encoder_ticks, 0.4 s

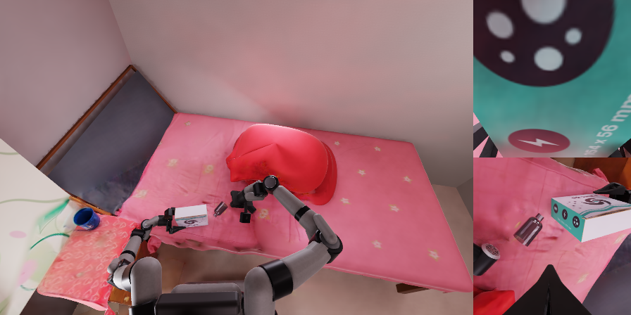R joints -56 56 -52 -104 -40 -58 -40, 414 -84 266, 6 47 -88, -13 88 46, 0. L joints -14 38 -25 -57 28 -36 -78, 436 186 45, 12 -95 -30, -99 -12 0, 81. Camera -41 -69 1214, 62 -3 -79, -3 -100 2
1406,2683,1458,865,1596,1389,1591,0,1892,2483,1767,1400,2365,1639,1162,81

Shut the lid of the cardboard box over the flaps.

1404,2684,1459,864,1597,1387,1592,0,1890,2518,1753,1362,2386,1653,1166,90
